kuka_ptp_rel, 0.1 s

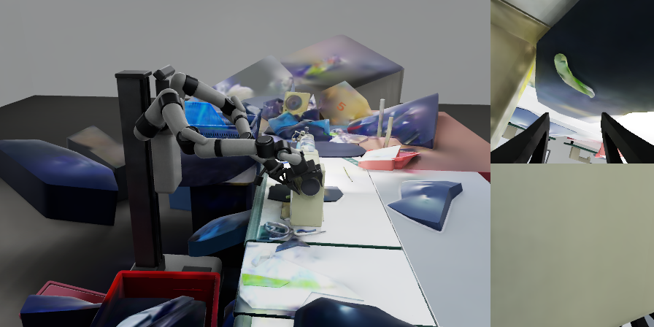R joints -48 45 -16 -64 -17 -14 -75, 618 -366 175, 39 27 -88, 91 1 41, 83. L joints -63 12 -81 -90 -58 22 -65, 529 -77 70, 62 2 -78, -37 89 -27, 44. Camera 548 -1809 788, -11 93 -34, 99 11 0

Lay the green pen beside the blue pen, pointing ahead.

R: PTP_REL {A1 -0.05, A2 -0.22, A3 0.22, A4 0.34, A5 -0.20, A6 -0.51, A7 -0.18}
R: GRIP(76.9)
L: PTP_REL {A1 -0.05, A2 -1.62, A3 -0.51, A4 1.87, A5 -0.43, A6 -0.29, A7 -1.36}
L: GRIP(43.8)
